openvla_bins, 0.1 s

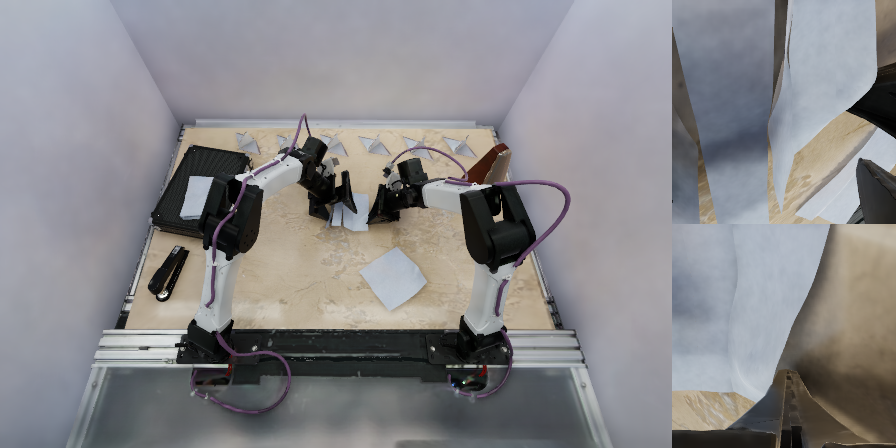R 96 -13 964, -65 18 74, 75 28 60, 0. L 13 -33 949, 58 40 71, 81 -27 -52, 86. Camera 856, 0 -48 -88

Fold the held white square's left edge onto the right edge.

128 128 128 128 128 128 0 128 128 128 128 128 128 254
